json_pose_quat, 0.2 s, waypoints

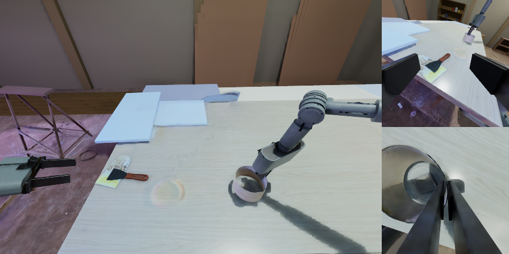R 661 -263 72, 15 7 -99, 43 -90 0, 5. L 637 430 142, 37 -87 -33, -87 -45 21, 88. Base. Camera 302 -2 578, 80 1 -61, 0 -100 -2
{"right": {"position": [0.661, -0.263, 0.072], "rotation": [0.019, -0.972, -0.218, -0.082], "gripper": 0.005}, "left": {"position": [0.637, 0.430, 0.142], "rotation": [0.371, 0.726, -0.374, 0.442], "gripper": 0.088}, "base": [0.000, 0.000, 0.000]}

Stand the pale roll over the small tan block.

{"right": {"position": [0.662, -0.264, 0.063], "rotation": [0.018, -0.972, -0.218, -0.083], "gripper": 0.000}, "left": {"rotation": [0.371, 0.725, -0.373, 0.443]}, "base": [0.000, 0.000, -0.001]}
